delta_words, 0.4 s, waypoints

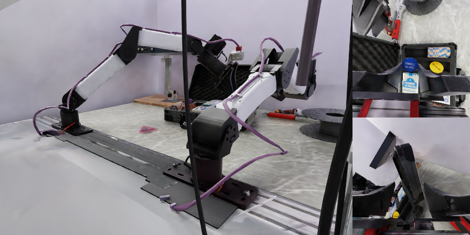R 380 122 1005, -38 -7 92, 57 77 29, 86. L 230 143 942, 76 61 -24, -44 20 -87, 48. Camera 264, 0 26 97, 100 1 0

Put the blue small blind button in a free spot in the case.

R right 4 down 8 away 6 tipaway 1 cw 2 open 1 L right 1 up 3 near 1 tipaway 0 close 10
